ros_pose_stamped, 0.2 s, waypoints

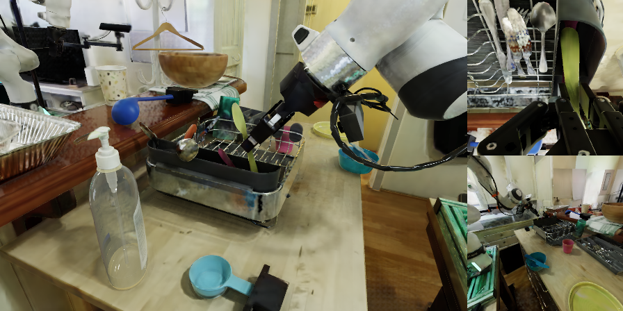R 542 184 202, 61 -1 -79, 0 100 -1, 16. Camera 388 611 396, 36 -82 -44, -91 -42 4
pose: {position: {x: 0.5416, y: 0.1844, z: 0.2016}, orientation: {x: -0.003, y: 0.946, z: -0.004, w: 0.323}}
gripper: {position: 0.0157}

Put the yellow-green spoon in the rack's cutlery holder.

pose: {position: {x: 0.5405, y: 0.1884, z: 0.1928}, orientation: {x: -0.006, y: 0.946, z: 0.001, w: 0.325}}
gripper: {position: 0.0000}
